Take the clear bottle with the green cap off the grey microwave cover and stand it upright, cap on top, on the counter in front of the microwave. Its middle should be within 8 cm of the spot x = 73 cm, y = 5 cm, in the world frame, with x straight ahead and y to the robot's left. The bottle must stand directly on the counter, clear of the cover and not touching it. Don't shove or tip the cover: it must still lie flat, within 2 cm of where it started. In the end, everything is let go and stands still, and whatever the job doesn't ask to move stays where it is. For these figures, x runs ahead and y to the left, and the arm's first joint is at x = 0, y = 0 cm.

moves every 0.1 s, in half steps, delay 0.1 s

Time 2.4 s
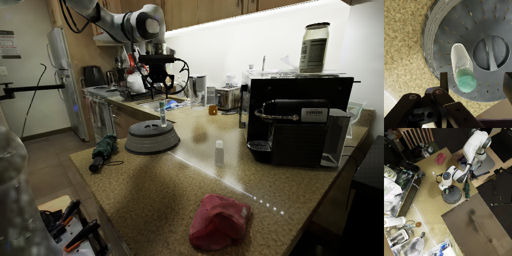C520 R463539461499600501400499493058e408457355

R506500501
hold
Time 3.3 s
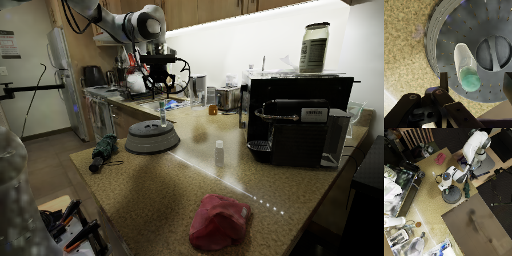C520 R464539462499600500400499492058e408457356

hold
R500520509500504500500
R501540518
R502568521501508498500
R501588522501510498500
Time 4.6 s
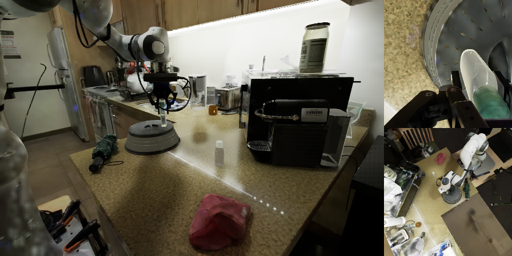C520 R465557464498600498400498496027e412460362

R493506501504504495474
R493496501503504497475
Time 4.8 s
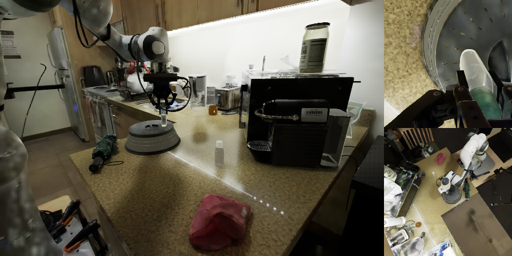C520 R465557465498600498400498497025e412460362

R492486498503504497475
R494470495503502499475
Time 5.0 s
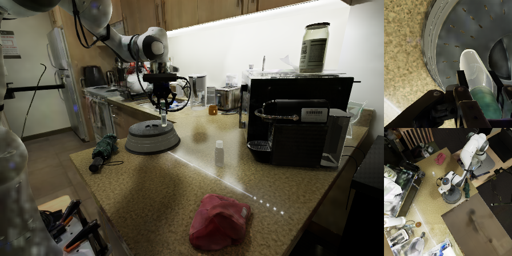C520 R464557465499600499400499497025e412460362

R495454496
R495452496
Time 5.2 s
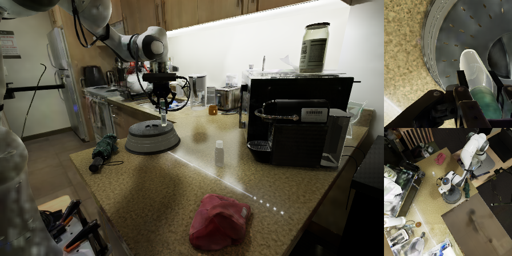C520 R464556465499600500400499497025e411460361

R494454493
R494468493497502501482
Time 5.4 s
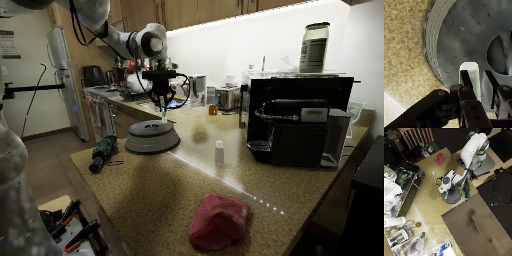C520 R464553465500600501400500497015e411459360

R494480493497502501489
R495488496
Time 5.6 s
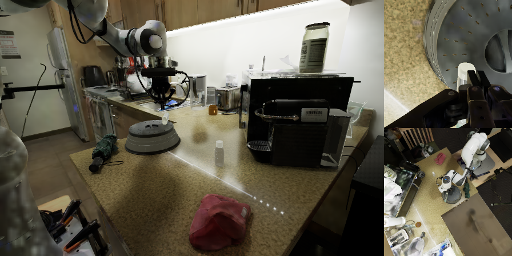C520 R464551465500600501400500497002e410459360

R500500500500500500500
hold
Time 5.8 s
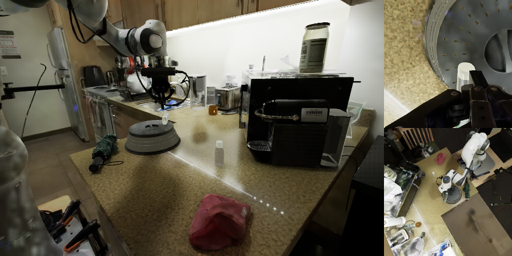C520 R464551465500600501400500498000e410459359

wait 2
R500500504496520500540
R501500507493540501540
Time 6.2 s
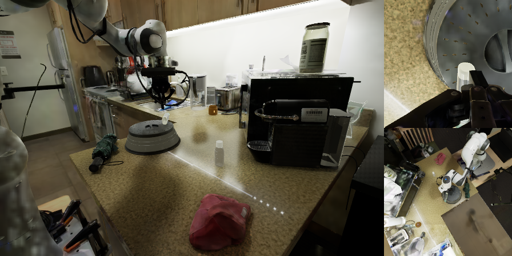C520 R464551465500600501400500498001e410459360

R500500515487578499540
R500498524483608499540
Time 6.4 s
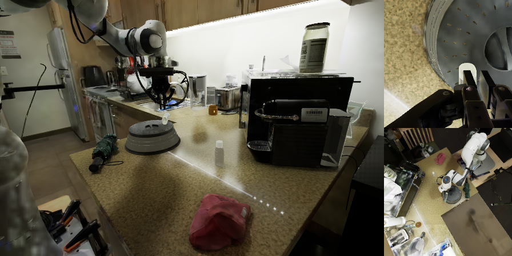C520 R464551465500600500400500510016e410459360

R503498532482630496537
R505500537482640492528
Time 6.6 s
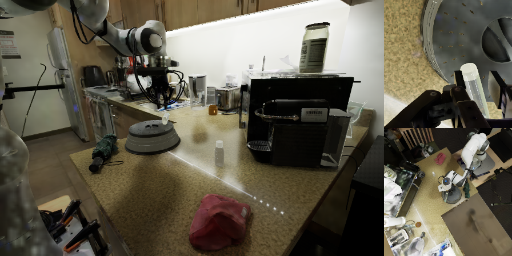C520 R464551466500600496407502537034e411460362

R508502539481644489519
R509504537480646486510
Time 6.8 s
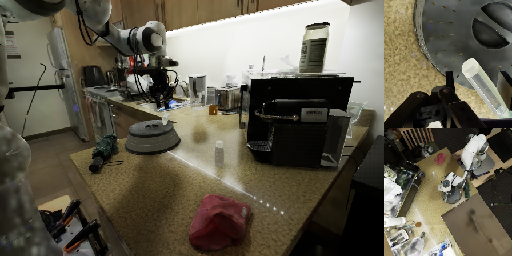C520 R463551468500600492426505567052e412462366

R509504537480646482500
R507504536479646479500
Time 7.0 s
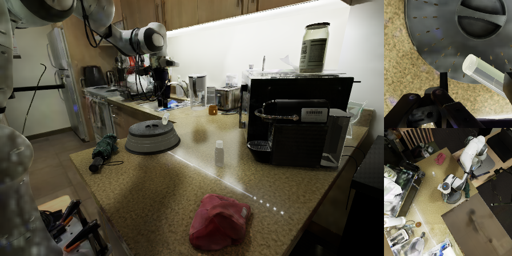C520 R463551470500599488455511589058e413464370

R507506538479646475500
R506508540478644472500
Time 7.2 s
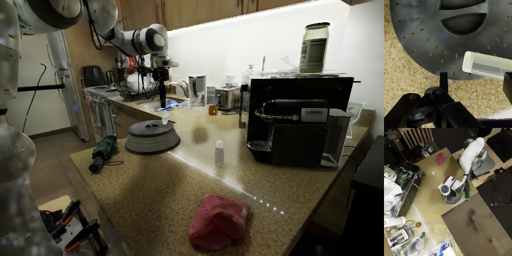C520 R464552471500599484492516598058e413467375

R506512540478644468500
R503514541478644466500
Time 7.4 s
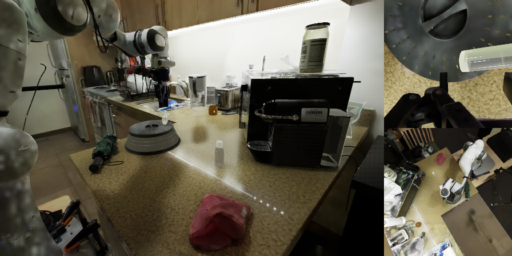C520 R464552473501598479529520593058e414471380

R502518543480642462500
R497520545481642460500
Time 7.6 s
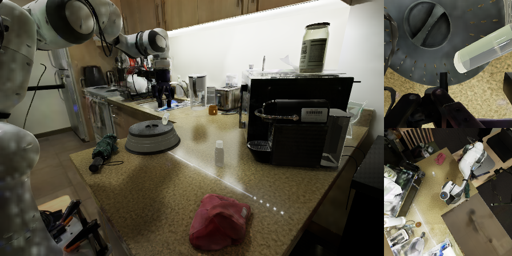C520 R465553475502596473563520575058e414476385

R493522543484628462500
R491524542487614465500
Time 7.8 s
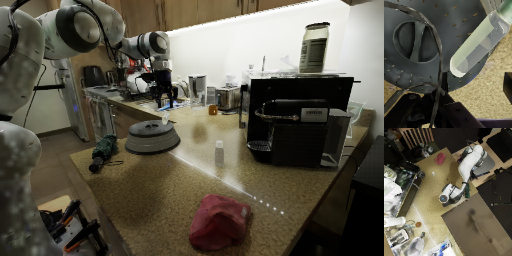C520 R465554477502595468587514547058e414482391

R492520536490586473500
R490516531493562481500
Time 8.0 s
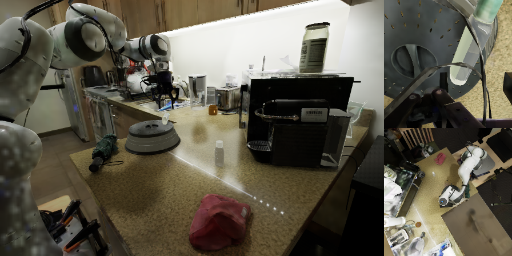C520 R465556479502593464598505520058e415488395

R489510524497538492500
R487504518500520500500
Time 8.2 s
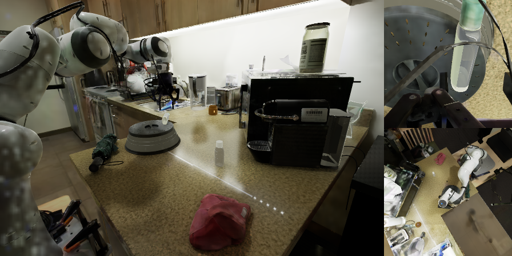C520 R466557480503593462600499505058e416492398

R485500513500510504500
R484498510501506507500
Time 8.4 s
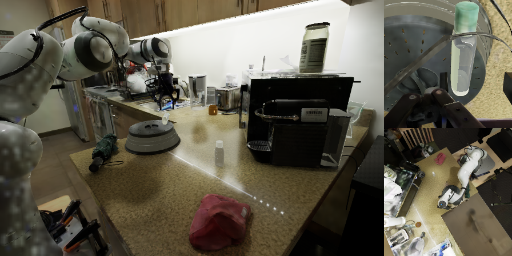C520 R466557481503592462600497501058e416495400

R485500509501504507500
R484502506501502507500
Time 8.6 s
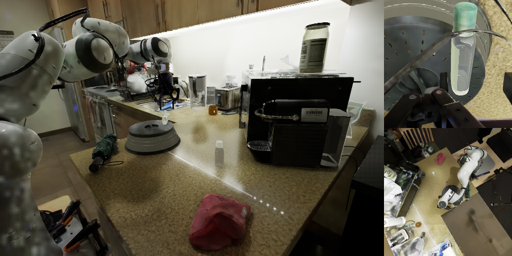C520 R466557481503592462600497500058e416496400

R489504506501502507500
R492504503
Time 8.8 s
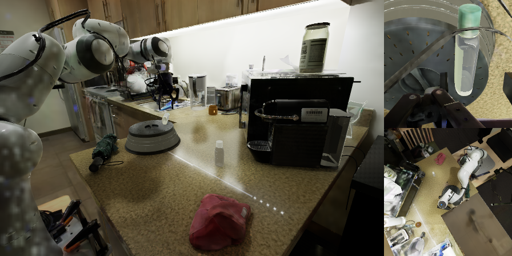C520 R465557482501593462600498499058e416497400

hold
hold
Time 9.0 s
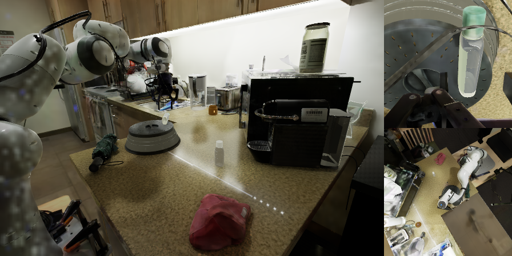C520 R464557482500593462600500499058e417497401

hold
hold
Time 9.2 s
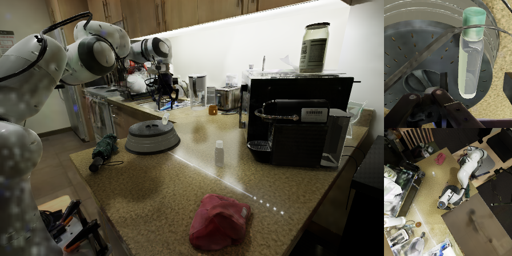C520 R464558482499593462600500498058e417498401

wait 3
R498524499500498500500
R498548499500496500500
R497564501
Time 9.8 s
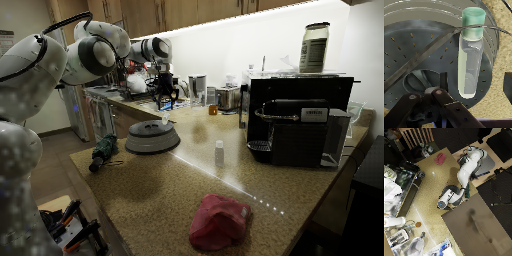C520 R464558482499593462600500498058e417498401

R497572503500494500500
R495556502500494500460
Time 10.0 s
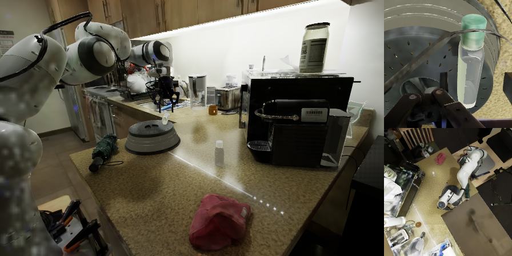C520 R464563482499592462600500498058e417498401

R495540502500494500460
R495522502503494499460e478488499
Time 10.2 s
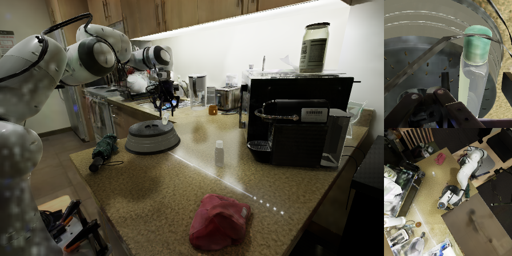C520 R464567482499592461600500499051e416498401

R497510503503494499460e478486499
R497506501503494499464
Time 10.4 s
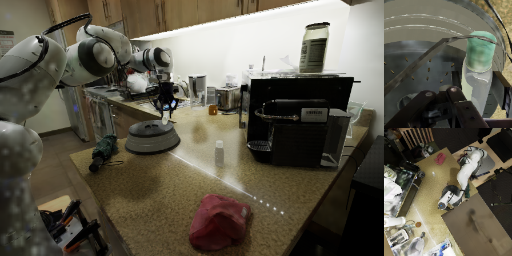C520 R464568483499592461600501499031e416499402

R500504500501494498474
R503506499501496498476
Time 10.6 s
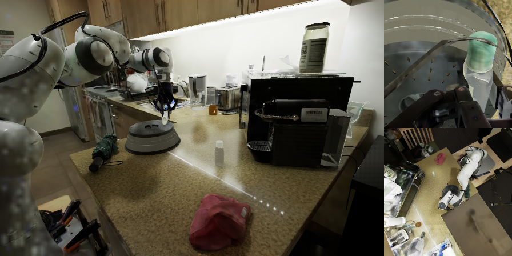C520 R463568483499592461600500499024e415498402

R503506499503496499476
R501492498503496499476
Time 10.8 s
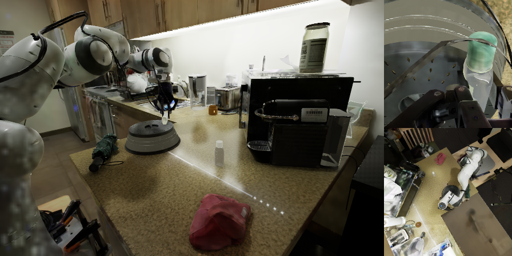C520 R464568483500592462600500500024e415498402

R499480497
R499460493
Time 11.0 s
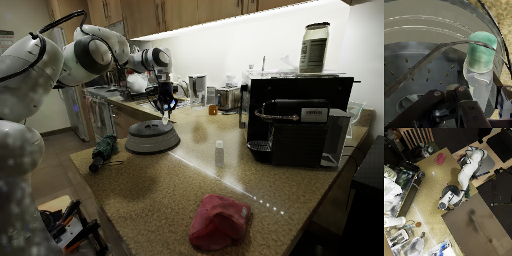C520 R464568483501592462600500501024e414498402

R497440488
R496438485
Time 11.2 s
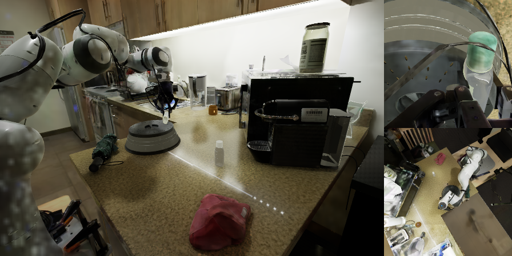C520 R464566483501593463600499501024e414497401

R494444484e492486494
R491460485e492492498
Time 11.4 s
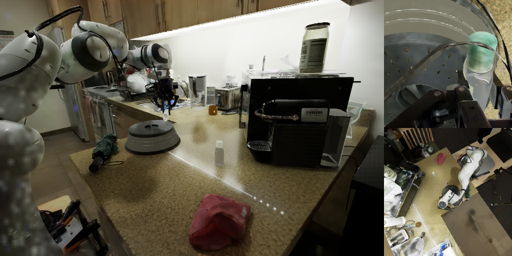C520 R465562483501593464600499501024e414495401

R492476488
R489486491
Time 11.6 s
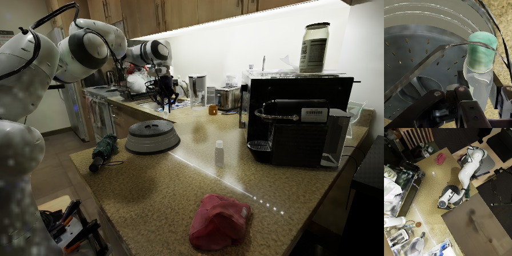C520 R465560482501593464600499501024e413495400

R491490491
R491492491
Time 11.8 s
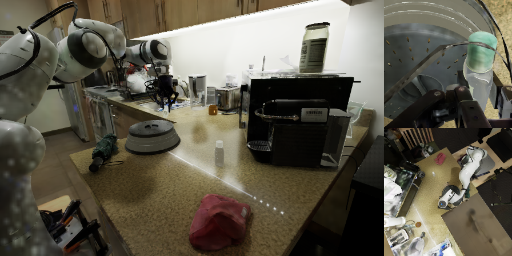C520 R465560482502593464600499501024e413495400

R493492490
R494492493
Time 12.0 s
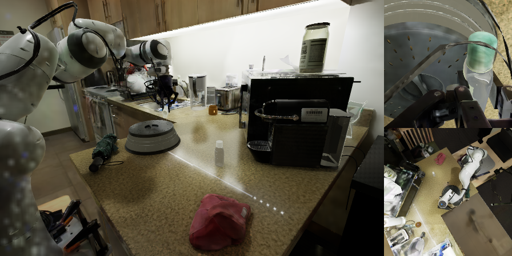C520 R464560482501593463600499501024e413495400

R495492496
R496492498
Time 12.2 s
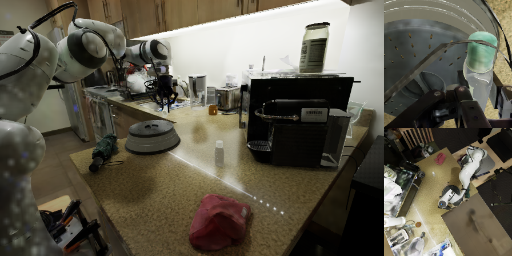C520 R464560481501593463600500501024e413494400

R497492501
R499494502
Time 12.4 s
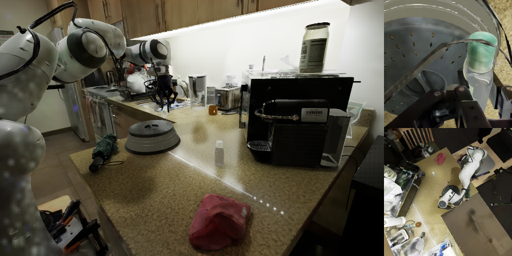C520 R464559481501593462600500501024e413494400

hold
hold
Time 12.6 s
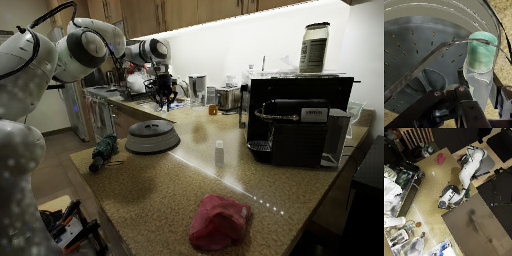C520 R463559481501593462600500501024e412494400

hold
hold
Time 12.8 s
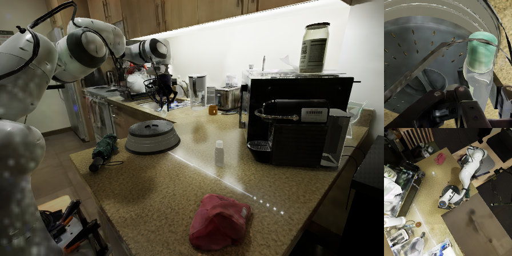C520 R463559481501593463600500501024e413494400

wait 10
R513496500507496499490
R523488497517492497490
R548474491539484496490
R563460478557476496490
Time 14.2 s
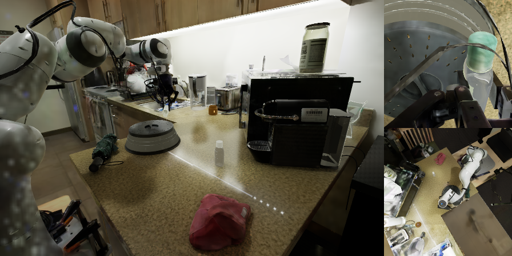C520 R466558483503594467600498503024e412492399

R567454460573474499490
R559458439580474504490
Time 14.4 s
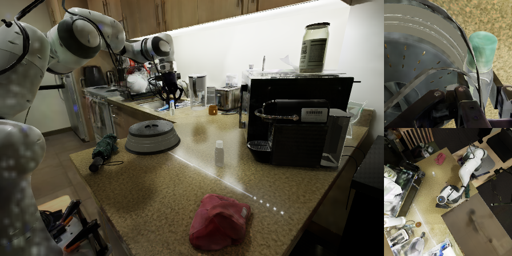C520 R475554488508598484599493508024e411485394

R542496409577482514490
R535548391574488521490
